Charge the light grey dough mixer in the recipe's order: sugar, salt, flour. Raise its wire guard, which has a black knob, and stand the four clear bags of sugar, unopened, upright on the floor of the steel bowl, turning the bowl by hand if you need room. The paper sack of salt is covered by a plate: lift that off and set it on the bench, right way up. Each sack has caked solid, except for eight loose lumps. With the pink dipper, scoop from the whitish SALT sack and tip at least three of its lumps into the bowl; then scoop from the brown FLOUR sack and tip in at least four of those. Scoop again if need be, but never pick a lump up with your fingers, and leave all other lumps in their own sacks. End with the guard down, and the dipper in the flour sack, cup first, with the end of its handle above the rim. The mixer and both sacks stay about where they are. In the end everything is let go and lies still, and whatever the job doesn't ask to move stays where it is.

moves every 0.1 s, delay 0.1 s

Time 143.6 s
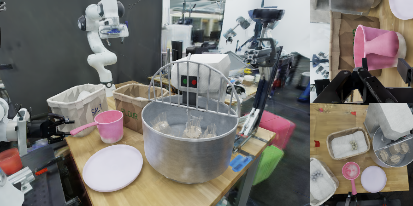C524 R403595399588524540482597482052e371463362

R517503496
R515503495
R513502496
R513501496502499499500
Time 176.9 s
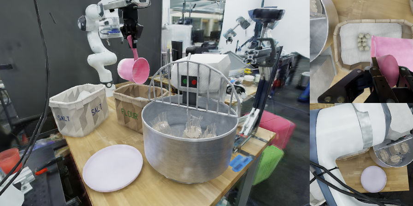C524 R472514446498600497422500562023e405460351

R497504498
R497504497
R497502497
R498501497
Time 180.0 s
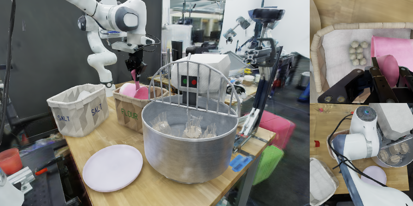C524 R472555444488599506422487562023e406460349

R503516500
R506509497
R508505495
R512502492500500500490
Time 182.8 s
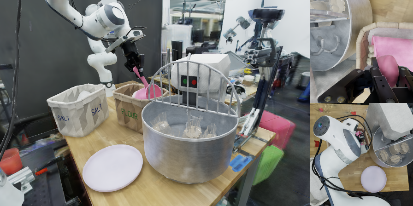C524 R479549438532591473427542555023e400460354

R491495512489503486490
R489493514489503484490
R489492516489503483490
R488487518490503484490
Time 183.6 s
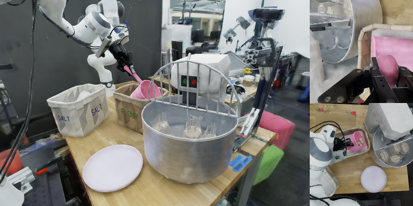C524 R468546446549577459438564545023e395465363

R496436512503503501490
R505425504506502506490
R508419497508502511490
R510416492510502514490
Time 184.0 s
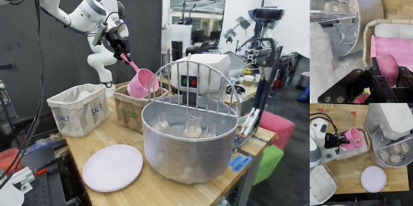C524 R466529450548579462438562548023e394465363

R511415489510501515490
R507441492507501511490
R503467497503501507490
R499490501500501504490
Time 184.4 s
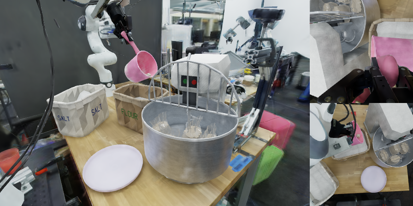C524 R470506447538588470432548555023e397462359

R497501503
R499503503
hold
R502499501
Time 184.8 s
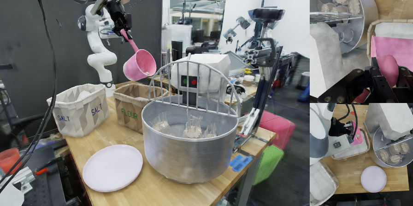C524 R469505447536588470430547555023e397463359

R502498500
R501497500
R500498499
hold
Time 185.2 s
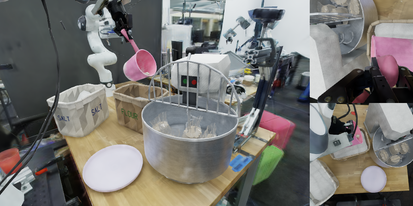C524 R469505447535589470431546555023e398464361

hold
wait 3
R494500489499496500490
R487501479497493500490
R481501469497491501490
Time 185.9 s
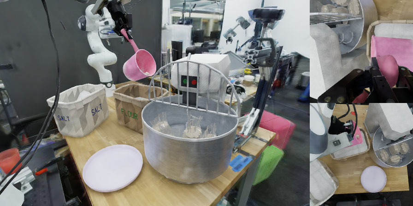C524 R469505447534589469430546554023e398463360

R478500463497490501490
R478500456497489500490
R478501450497489500490
R478503446497488500490
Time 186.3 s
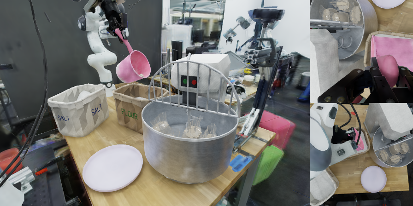C524 R463505439534588468424546546023e394457352

R484504456498491499490
R487504454499492498490
R489505452500493498490
R490505448500493498490
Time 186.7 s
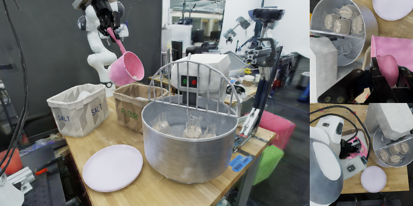C524 R457505427535588468420546538023e389451339

R492504457500495498490
R493504455501495497490
R493504453501496497490
R493505449501496497490
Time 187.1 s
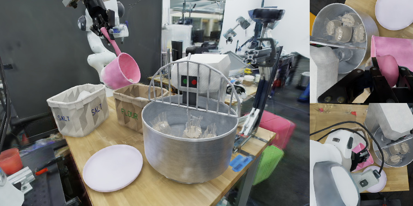C524 R454505416535588468418546535023e384448327

R495504458501497497490
R496504456502497497490
R496504454502497498490
R496505449502497498490
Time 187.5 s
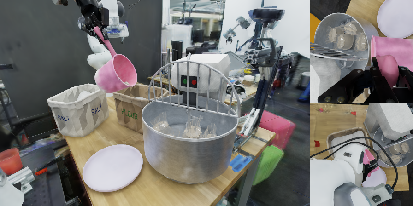C524 R451504404536587467418546533023e380447316

R498505458502497498490
R499505457502498497490
R501506455502498497490
R502506450502498497490
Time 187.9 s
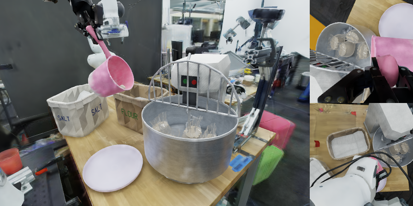C524 R449504392536587467418546533023e375448305

R502506460503498498490
R505506458503499498490
R508507457503500498490
R512508452
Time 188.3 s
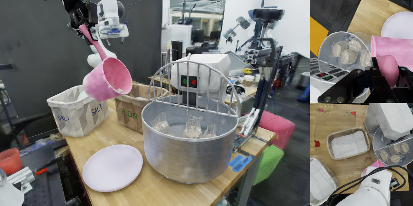C524 R449504380536587467418547533023e371450296

R521509453502502499490
R528509456503503499490
R533510461503504499490
R540511473503505499490
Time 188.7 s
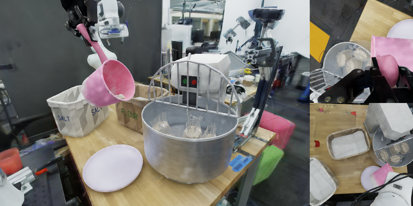C524 R454505367534588466419546537023e368452289

R545512483502505500490
R549512491502506500490
R540509497501505500490
R543507502500505500490
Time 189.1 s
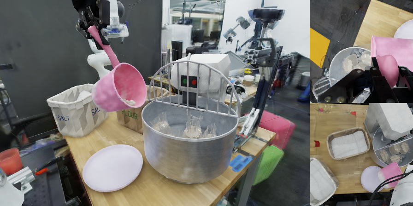C524 R465507360531589466421544543023e369452290

R547505506500506500490
R554505508500506500490
R546504507500505500490
R547504505501505501490
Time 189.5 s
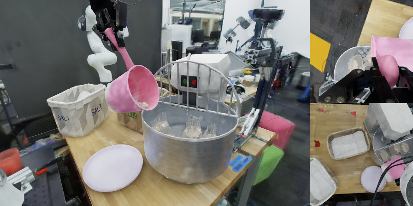C524 R476509360528589464424543548023e374450298

R549504504503506502490
R553504503504507503490
R542504503504505503490
R541505499508504507490
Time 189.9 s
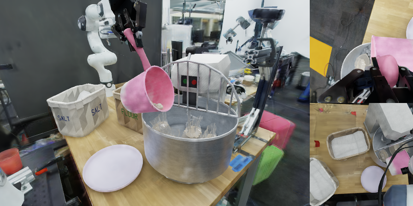C524 R488510359525590463426542553023e380448306

R541505494511504510490
R540503490513504511490
R543503483515503512490
R544505481517503514490
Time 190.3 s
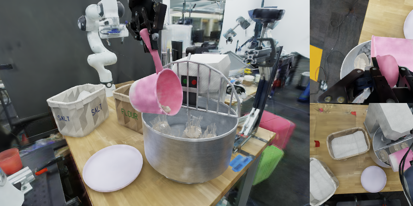C524 R498511356514594470425530559023e387448312

R536505486514502511490
R537508484514502512490
R536510483514502513490
R530509486512502512490
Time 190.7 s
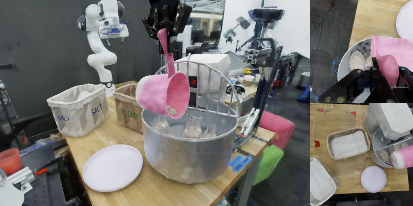C524 R508513349501599485423510563023e395449317

R533512481513502512490
R534515480514503513490
R529513483512503511490
R531518480513503511490
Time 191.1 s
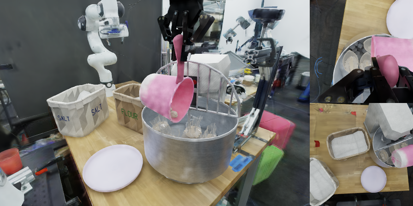C524 R515517343488599500424491565023e405452323

R531522480514503511490
R526520484512503510490
R527521479514505511490
R525520478515506511490
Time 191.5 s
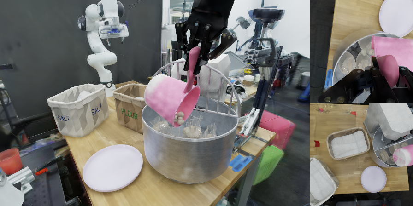C524 R521523337476596514428473564023e418458327

R521513483512505509490
R520513482512505508490
R517511485512505508490
R516509487512506508490
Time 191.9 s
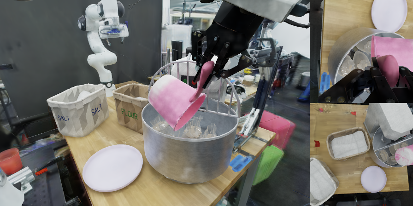C524 R525529331468590528435457562023e430465325

R513507489509505506490
R512506490507504505490
R510505493507503505490
R509504495506503504490
